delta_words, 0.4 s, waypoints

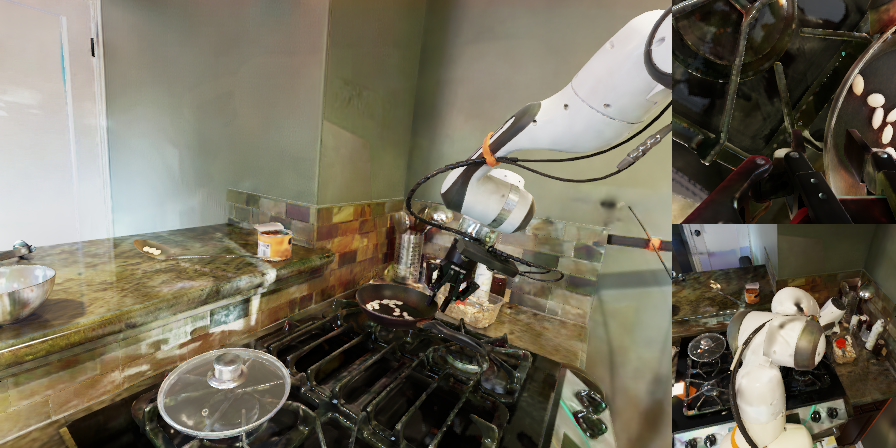R 272 331 769, -34 94 -1, -94 -34 -1, 36. Camera 425, 1 19 98, 100 -8 0

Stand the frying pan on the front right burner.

R left 1 down 5 away 5 ccw 1 close 1
